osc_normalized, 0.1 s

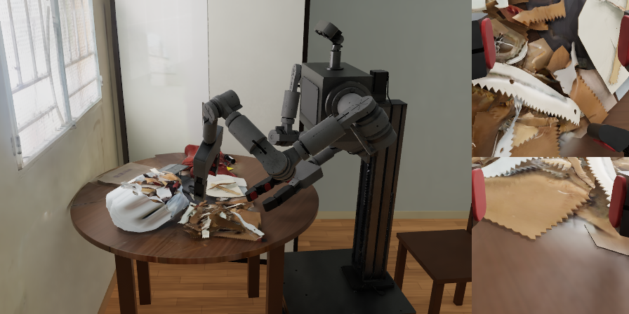R 291 29 46, 84 42 -34, 42 -90 -7, 106. L 499 22 124, 2 -58 -82, -47 -73 50, 106. Camera 561 1777 880, -10 -93 -34, -99 10 0

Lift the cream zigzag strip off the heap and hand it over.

[0.000, 0.000, -0.009, 0.000, 0.000, 0.000, -0.99, 0.000, 0.000, 0.000, 0.000, 0.000, 0.000, -1.00]
